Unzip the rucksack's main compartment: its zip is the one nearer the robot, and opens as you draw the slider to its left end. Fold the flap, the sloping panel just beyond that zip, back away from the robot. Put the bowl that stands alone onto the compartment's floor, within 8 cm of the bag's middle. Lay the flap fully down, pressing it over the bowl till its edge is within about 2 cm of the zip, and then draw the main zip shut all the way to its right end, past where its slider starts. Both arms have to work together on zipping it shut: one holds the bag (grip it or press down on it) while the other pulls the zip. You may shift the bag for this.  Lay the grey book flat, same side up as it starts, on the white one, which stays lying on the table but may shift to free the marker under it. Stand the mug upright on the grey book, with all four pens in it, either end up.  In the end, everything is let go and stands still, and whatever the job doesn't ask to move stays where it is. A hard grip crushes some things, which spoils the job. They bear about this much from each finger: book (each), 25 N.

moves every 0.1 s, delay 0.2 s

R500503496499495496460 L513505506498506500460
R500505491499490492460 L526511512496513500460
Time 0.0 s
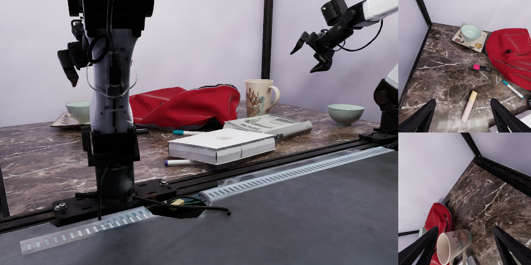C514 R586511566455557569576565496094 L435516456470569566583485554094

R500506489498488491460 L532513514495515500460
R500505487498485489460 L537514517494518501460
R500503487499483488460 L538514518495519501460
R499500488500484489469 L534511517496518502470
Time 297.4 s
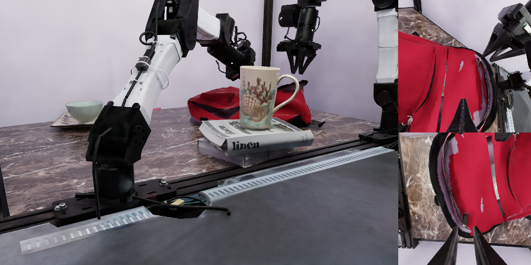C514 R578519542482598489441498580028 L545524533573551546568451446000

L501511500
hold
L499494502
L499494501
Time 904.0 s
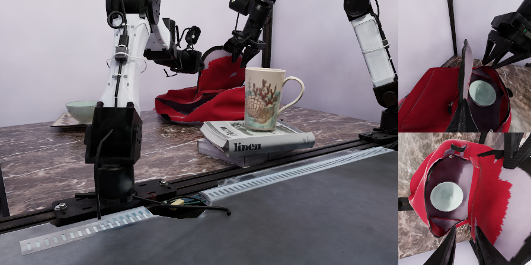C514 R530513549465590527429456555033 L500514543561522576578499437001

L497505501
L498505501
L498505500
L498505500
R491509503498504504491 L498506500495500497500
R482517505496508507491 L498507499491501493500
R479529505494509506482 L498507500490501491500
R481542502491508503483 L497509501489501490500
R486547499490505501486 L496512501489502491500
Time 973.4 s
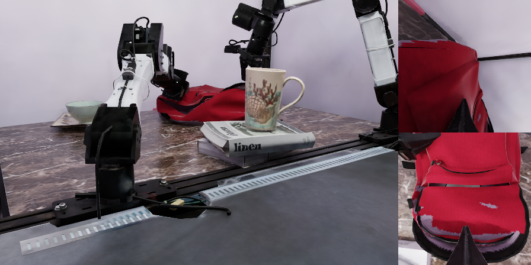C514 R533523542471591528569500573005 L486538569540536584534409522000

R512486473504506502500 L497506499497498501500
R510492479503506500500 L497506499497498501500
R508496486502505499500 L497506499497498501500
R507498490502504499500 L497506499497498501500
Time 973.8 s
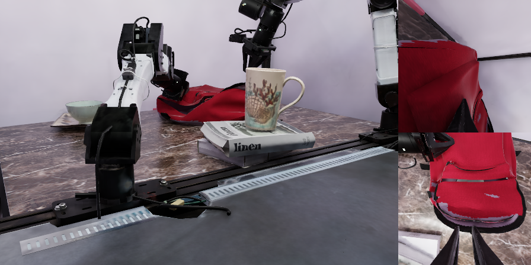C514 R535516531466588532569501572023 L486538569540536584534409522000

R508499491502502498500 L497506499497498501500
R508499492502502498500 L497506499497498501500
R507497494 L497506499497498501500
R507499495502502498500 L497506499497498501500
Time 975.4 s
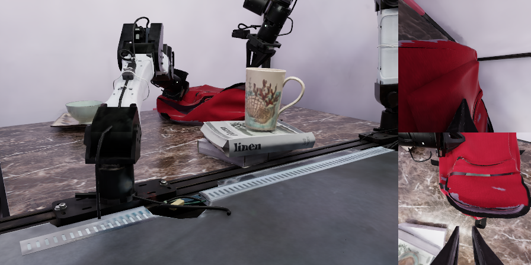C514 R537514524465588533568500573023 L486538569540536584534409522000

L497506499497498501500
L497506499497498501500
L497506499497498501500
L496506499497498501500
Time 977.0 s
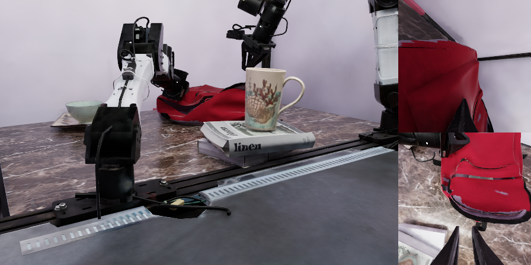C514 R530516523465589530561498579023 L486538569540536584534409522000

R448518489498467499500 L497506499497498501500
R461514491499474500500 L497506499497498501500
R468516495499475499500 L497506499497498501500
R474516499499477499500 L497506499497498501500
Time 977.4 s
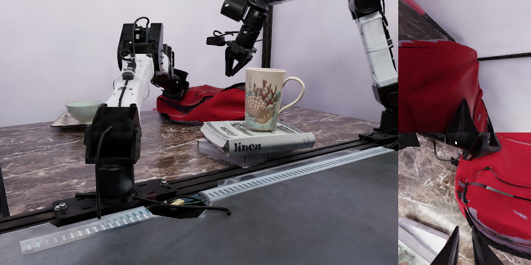C514 R516521521461590519540497592023 L486538569540536584534409522000

R474514503498479500500 L497506499497498501500
R479518505498485499500 L497506499497498501500
R485517507498490499500 L497506499497498501500
R488513508498494499500 L497506499497498501500
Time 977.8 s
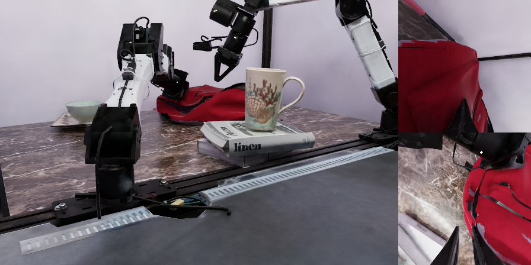C514 R509524520459590513523497597023 L486538569540536584534409522000

R489510506498495499500 L497506499497498501500
R490509506498496500500 L496506499497498501500
R493511506498497499500 L497506499497498501500
R495513506497497498500 L497506499497498501500
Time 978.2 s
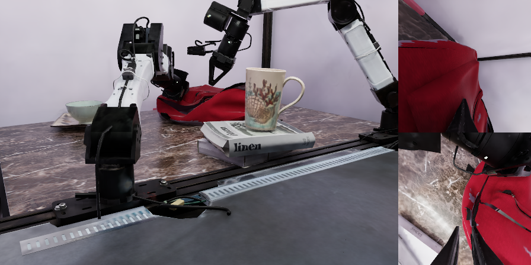C514 R505526522458590512520496598023 L486538569540536584534409522000

R493512507497498499500 L497506499497498501500
R495511506497498499500 L497506499497498501500
R498510504497498499500 L497506499497498501500
R500508502498497499500 L497506499497498501500
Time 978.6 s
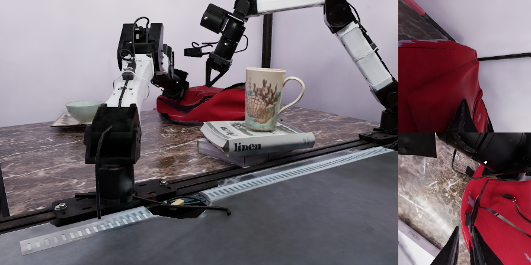C514 R504528524459590512520496598023 L486538569540536584534409522000

R499506502498497499500 L497506499497498501500
R499506502498497499500 L497506499497498501500
R499506502498498499500 L497506499497498501500
R500507501498498499500 L497506499497498501500
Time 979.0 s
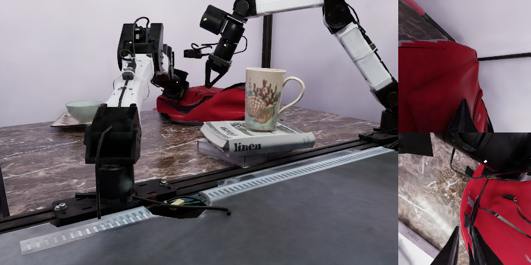C514 R503528524459590511519496598023 L486538569540536584534409522000

R501506500 L497506499497498501500
R501503499 L497506499497498501500
L497506499497498501500
L497506499497498501500
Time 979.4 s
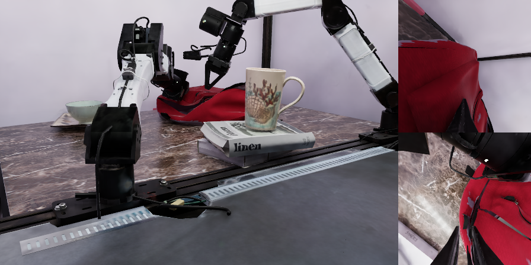C514 R503529525459591509518498598023 L486538569540536584534409522000

L497506499497498501500
L497506499497498501500
L497506499497498501500
L497506499497498501500
L497506499497498501500
L497506499497498501500
L497506499497498501500
L497506499497498501500
R499508500500498499496 L497509499497498501500
R496514501500497500500 L496510499497498501500
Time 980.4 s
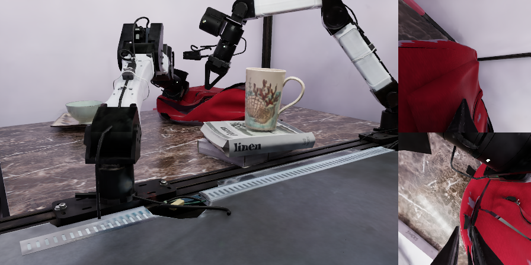C514 R503529524459591509517498598023 L486538569540536584534409522000

R496513501500496500500 L497511499497498501500
R493516501500496501500 L497511499497498501500
R491514502500496502500 L497510499497498501500
R489513502500496503500 L496510499497498501500
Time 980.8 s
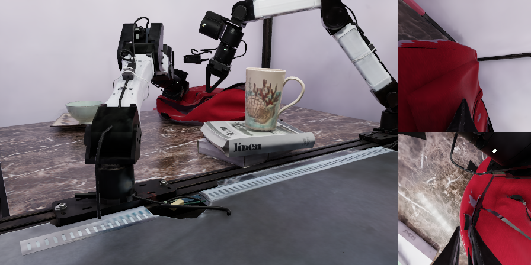C514 R504533524461592508515498599020 L486538569540536584534409522000

R490509502500496503500 L496510499497498501500
R490508502501497503500 L497511499497498501500
R490507502501498503500 L497510499497498501500
R490506502501499503500 L497511499497498501500
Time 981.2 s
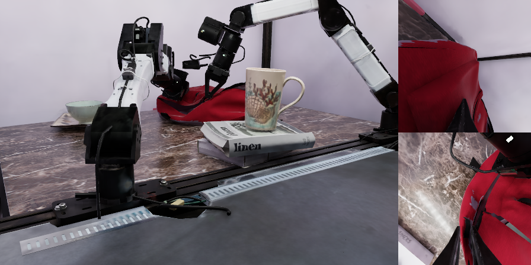C514 R503536524461592506512498599020 L486538569540536584534409522000

R490508502 L497510499497498501500
R490509501 L497510499497498501500
R491507501 L497510499497498501500
R492505501 L497510499497498501500
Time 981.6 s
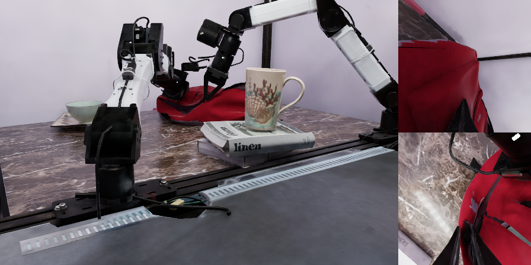C514 R502538524460592506512498599020 L486538569540536584534409522000

R494504500 L497510499497498501500
R495503500500499501495 L497511499497498501500
R495503500500499501495 L497510499497498501500
R495503500500499501495 L496510499497498501500
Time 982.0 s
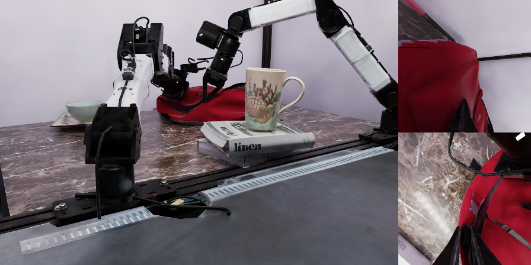C514 R501539525460591507512498599019 L486538569540536584534409522000

R495501500500499501495 L496510499497498501500
R497500500500499501495 L497510499497498501500
R498499500500499501495 L497510499497498501500
R498498500500500501495 L497511499497499501500
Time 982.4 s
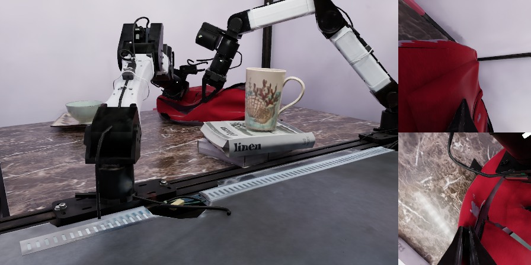C514 R501540525459591506511498599011 L486538569540536584534409522000

R499497500500500501495 L497510499497498501500
R499497501501500500495 L497511499497498501500
R499497502501501500495 L498510499497499501500
R499497502501501500495 L497510499497498501500
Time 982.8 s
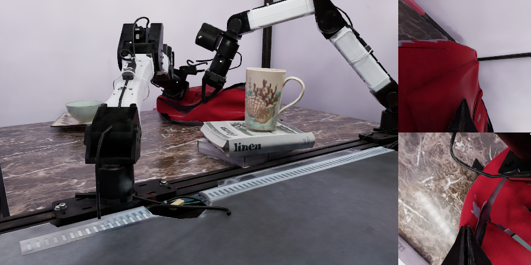C514 R500540524459591505510499599007 L486538569540536584534409522000

R499497502501501501508 L497510499497498501500
R499497502 L497510499497499501500
R499497501 L496510499497498501500
R499497501 L497510499497498501500
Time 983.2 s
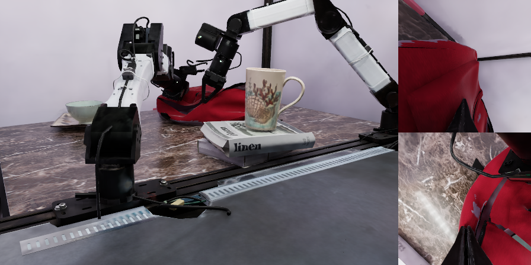C514 R500540524459591505510499599007 L486538569540536584534409522000

R499497501 L498510499497499501500
R499498502 L497510499497499501500
R499497502 L497510499497498501500
R499498502 L498510499497499501500
R499498501 L498510499497499501500
R499498501 L497510499497498501500
R499498501 L498510499497499501500
R499498502 L498510499497499501500
R499498501 L497510499497498501500
R499498501 L498510499497499501500
R499498501 L498511499497499501500
R500498501 L497510499497498501500
R500498501 L498510499497499501500
R489489507502503505490 L498511499497499501500
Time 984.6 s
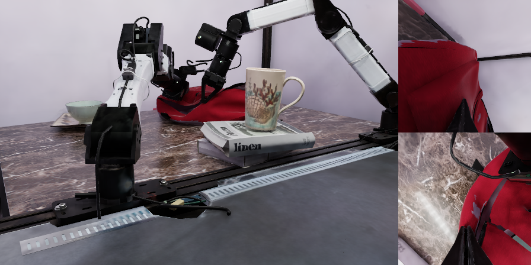C514 R500540524459591505510499599007 L486538569540536584534409522000

R478480513505505511493 L497512499497499501500
R471475517506506514494 L498513499497499501500
R473473517509510521494 L498513499497499501500
R476473517511512527494 L500513498497499500500
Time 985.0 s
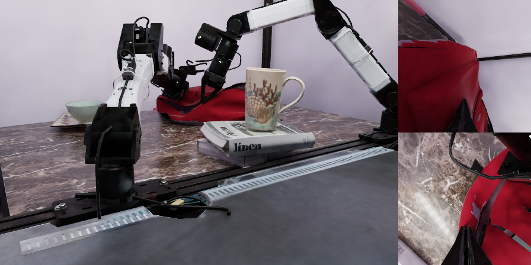C514 R499540525458591507512498599007 L486538569540535585534409522000

R483473517513514528494 L500513497497500500500
R490471516512514526494 L500513497497500500500
R492472515511514522494 L500513497496500500500
R495473514510513519494 L501513497495501500500
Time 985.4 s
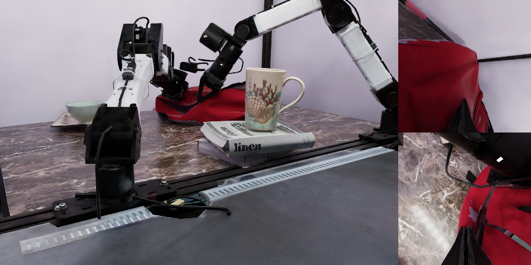C514 R497539526443580518523495597007 L485538569539535586534409521000

R498473513509513517494 L501513497495500500500
R501473511508513516494 L501513497495500500500
R504473510506513516494 L501513497495500500500
R507474510503514516494 L500513497495500500500
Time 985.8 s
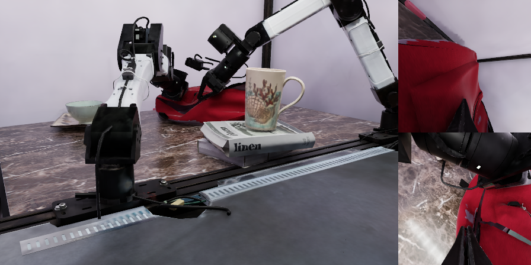C514 R497538527435571528533493594007 L485538569539534585534409521000

R510475510501515515494 L499513497496500500500
R511475509500515515494 L499513497496499500500
R514476509500514514494 L498513498496499501500
R516477509500514513494 L498513498496499501500
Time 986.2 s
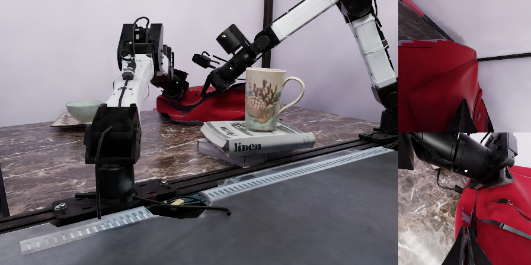C514 R500535528432563536543494590006 L486538569540534585534408521000

R517478508501512512495 L497513498495498501500
R517480508501510510496 L497512498495498501500
R519484507501509508500 L497513498495498501500
R519485507502508506500 L495512499496498501500
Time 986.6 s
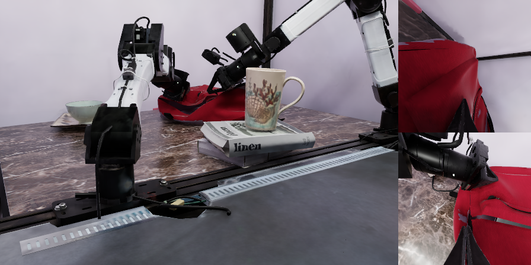C514 R506532530431557544553499585004 L488538568542534584534408520000

R513487505502506505500 L494512499496497501500
R511490505502504503497 L494512499496497501500
R510493504502503502497 L494512499496497501500
R511494504502503501497 L494512499496497501500
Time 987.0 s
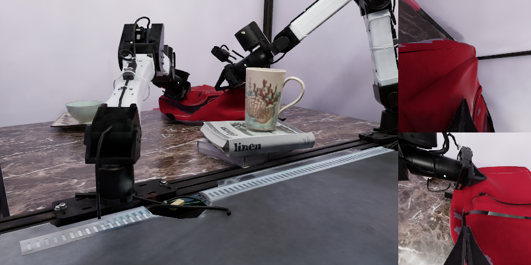C514 R510530531431555548557500582004 L488538568542534584534408520000

R509495502 L494512499496497501500
R509496502 L494512499496497501500
R509497502501502500497 L494513499496497501500
R511497502 L494512499496497501500
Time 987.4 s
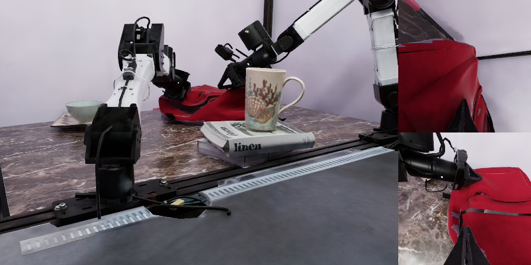C514 R513529531432553550559500581004 L488538568542534584534408520000

R510497502 L494512499496497501500
R508498502 L494512499496497501500
R506498501 L493512499496497501500
R504499501 L493513499496497501500
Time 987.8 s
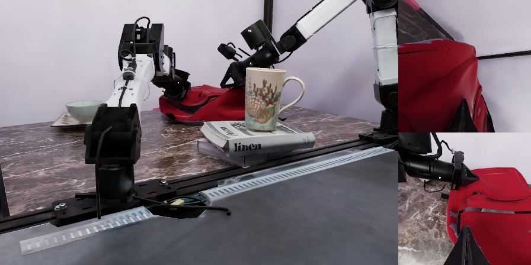C514 R515529532432553551560500580004 L488538568542534584534408520000

R503499500 L493512499496497501500
R503499500 L493512499496497501500
R503499500 L493512499496497501500
R503500500 L493512499496497501500
R502500500 L493512499496497501500
L493512499496497501500
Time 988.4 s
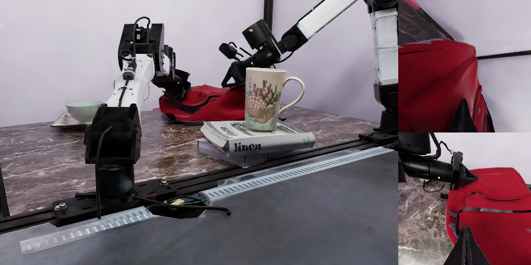C514 R516528532432553551560500580004 L488538568542534584534408520000

L493512499496497501500
L493512499496497501500
L493512499496497501500
L493513499496497501500
R505501502500501500497 L493512499496497501500
R509501504 L493512499496497501500
R513502505500502500497 L493512499496497501500
R515503506500503499497 L493512499496497501500
R514504505 L493513499496497501500
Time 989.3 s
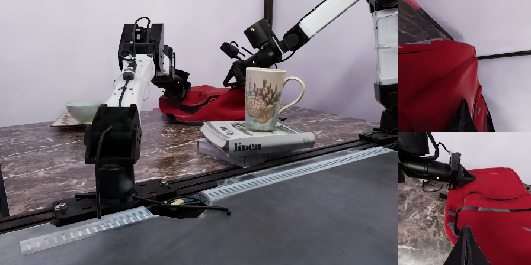C514 R518527533433552553562500579004 L488538568542534584534408520000

R513505505500501498497 L493512499496497502500
R514505505500499498497 L493513499496497501500
R514505505 L493512499496497501500
R513505504500497498497 L493512499496497501500
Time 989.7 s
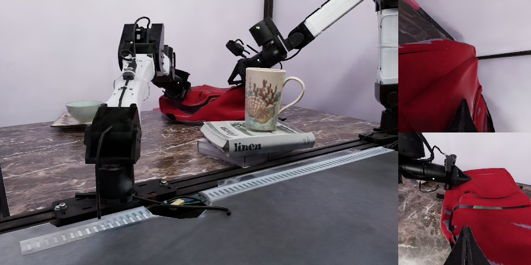C514 R522526535433552554563500578004 L488538568542534584534408520000

R511505503500496498497 L493512499496497501500
R511506503499495497497 L493512499496497502500
R510506503499494497497 L493513499496497501500
R510506503499493498497 L493512499496497501500
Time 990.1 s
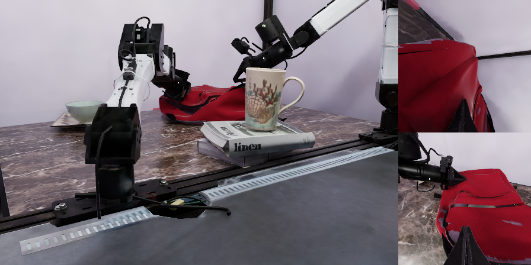C514 R526524537433551553562500578004 L488538568542534584534408520000

R511506503499493498497 L493512499496497501500
R511506504499492498497 L493513499496497501500
R510507503499492498497 L493512499496497501500
R509507503499491498497 L493512499496497501500
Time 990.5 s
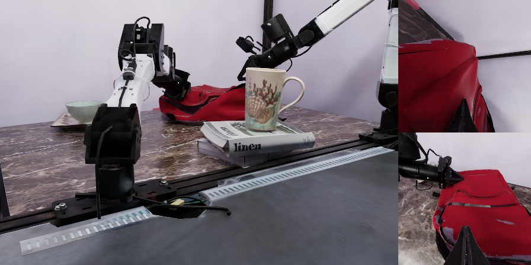C514 R530523540431551551559500580004 L488538568542534584534408520000

R508507503499491498497 L493512499496497501500
R509508503499491498497 L493512499496497501500
R509508504499492498497 L493513499496497501500
R510508506499494498497 L493512499496497501500
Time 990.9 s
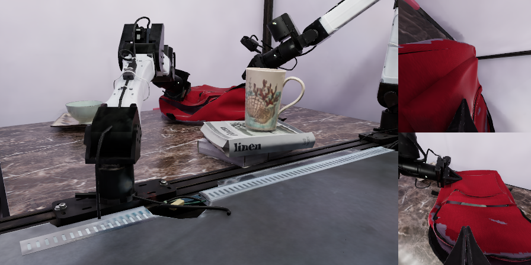C514 R533523542429551548556499583004 L488538568542534584534408520000

R509508506499495498497 L493512499496497501500
R508508506499496498497 L493512499496497501500
R506508505499497498497 L493512499496497502500
R507509506 L492512500496496502500
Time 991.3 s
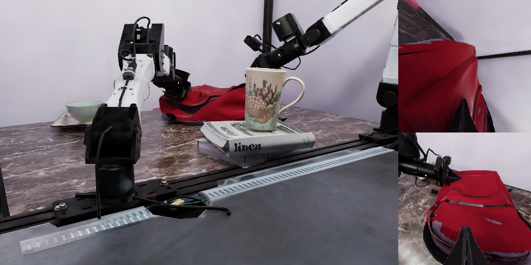C514 R536522544427551545553500585004 L488538568543534584534408520000

R508508508 L492512500496496502500
R510508510 L492513500496496502500
R511508511 L491513500496496502500
R510508511500502497497 L490513500496496502500
